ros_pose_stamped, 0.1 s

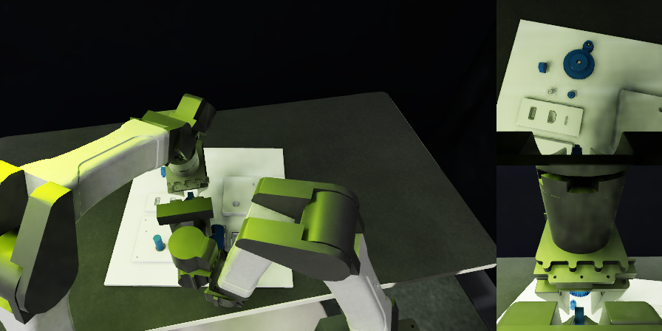R 326 37 82, 100 -2 0, -2 -100 1, 9. L 347 35 90, 46 -1 -89, -1 -100 1, 29. Camera -115 1 703, 64 -13 -76, -19 -98 0
right_pose: {position: {x: 0.3261, y: 0.0371, z: 0.0818}, orientation: {x: 0.709, y: -0.004, z: 0.706, w: 0.008}}
right_gripper: {position: 0.0095}
left_pose: {position: {x: 0.3472, y: 0.0348, z: 0.0900}, orientation: {x: 0.971, y: -0.007, z: 0.239, w: 0.004}}
left_gripper: {position: 0.0293}

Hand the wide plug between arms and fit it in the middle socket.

right_pose: {position: {x: 0.3261, y: 0.0371, z: 0.0818}, orientation: {x: 0.708, y: -0.005, z: 0.706, w: 0.008}}
right_gripper: {position: 0.0000}
left_pose: {position: {x: 0.3469, y: 0.0366, z: 0.0880}, orientation: {x: 0.971, y: -0.006, z: 0.240, w: 0.000}}
left_gripper: {position: 0.0302}
